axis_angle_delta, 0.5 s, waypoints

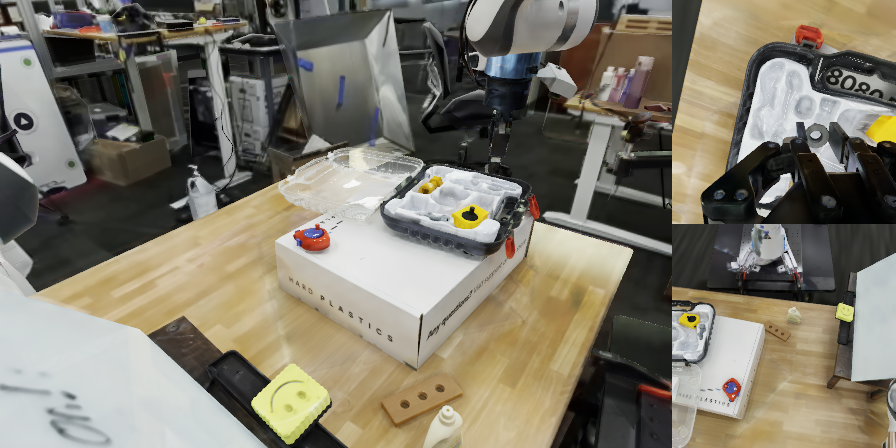R 440 -372 214, 1 -2 -100, -25 97 -2, 24. Camera 276 455 538, 47 -73 -50, -85 -53 -3

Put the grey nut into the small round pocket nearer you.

position: -0.5 -0.9 0.7; rotation: 0.86 0.50 -0.14 1.5; gripper: 0.0
